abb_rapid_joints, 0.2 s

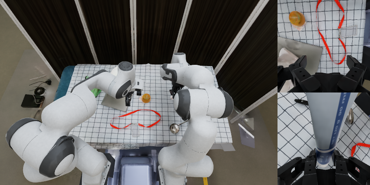R joints -7 18 8 -118 -9 111 93, 480 -275 137, -41 -10 -91, -68 69 23, 30. L joints -30 -21 1 -146 1 125 17, 366 55 264, 0 0 -100, -100 0 0, 85. Camera -116 -35 1184, 50 3 -86, 6 -100 0
T_ROB_R: MoveAbsJ [-7.3,17.9,7.6,-117.8,-8.6,111.2,93.2], vmax, fine, tool0;
T_ROB_R: g_MoveTo 30.1;
T_ROB_L: MoveAbsJ [-29.6,-20.6,1.4,-145.7,0.6,125.0,16.5], vmax, fine, tool0;
T_ROB_L: g_MoveTo 84.6;

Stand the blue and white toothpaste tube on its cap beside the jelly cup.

T_ROB_R: MoveAbsJ [-4.8,27.7,6.2,-104.4,-6.7,100.2,106.4], vmax, fine, tool0;
T_ROB_R: g_MoveTo 0.3;
T_ROB_L: g_MoveTo 85.0;
